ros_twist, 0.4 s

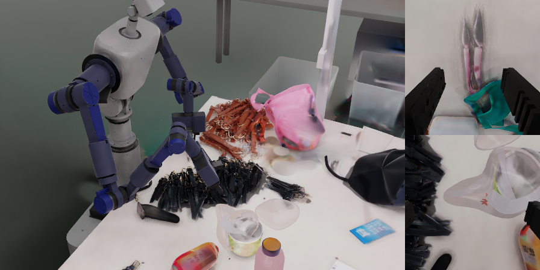R 514 -337 236, 38 27 -89, 58 -81 0, 82. L 248 66 73, 4 -10 -99, -89 -45 1, 40. Camera 903 -1535 1301, -28 77 -56, 94 34 0

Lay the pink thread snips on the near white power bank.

right_twist: {linear: {x: 0.000, y: 0.000, z: 0.000}, angular: {x: 0.00, y: 0.00, z: 0.00}}
right_gripper: {position: 0.082}
left_twist: {linear: {x: 0.005, y: -0.012, z: -0.097}, angular: {x: 0.22, y: 0.09, z: 0.03}}
left_gripper: {position: 0.041}
